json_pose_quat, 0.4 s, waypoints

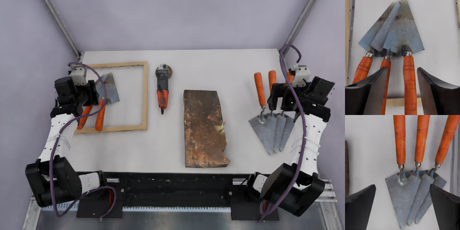R 324 -409 212, 78 6 -62, 7 -100 -1, 88. L 369 369 175, 83 4 -55, 5 -100 1, 50. Camera -142 -19 964, 46 4 -88, 2 -100 -3
{"right": {"position": [0.324, -0.409, 0.212], "rotation": [0.020, -0.900, -0.029, -0.435], "gripper": 0.088}, "left": {"position": [0.369, 0.369, 0.175], "rotation": [0.010, -0.881, -0.024, -0.472], "gripper": 0.050}}

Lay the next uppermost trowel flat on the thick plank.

{"right": {"rotation": [0.019, -0.900, -0.029, -0.435]}, "left": {"position": [0.384, 0.354, 0.094], "rotation": [0.128, -0.927, 0.015, -0.353]}}
